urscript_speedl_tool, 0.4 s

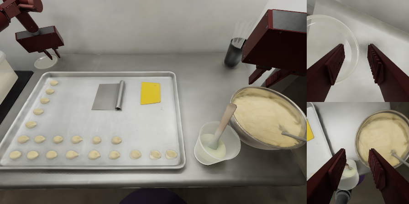R 267 261 252, 7 97 24, 96 0 -27, 32. L -537 507 664, -9 97 23, 92 0 39, 32. Base. Head 0 54. Camera 534, 0 82 58, 100 0 0

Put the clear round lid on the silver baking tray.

speedl(in_tool([0.000, 0.000, 0.000, 0.00, 0.00, 0.00]), a=5) # right
rq_move(166) # right
speedl(in_tool([0.003, 0.001, 0.012, 0.00, 0.01, 0.00]), a=5) # left
rq_move(167) # left
set_base([0.000, 0.000, 0.000])
set_head([0.00, 0.00])
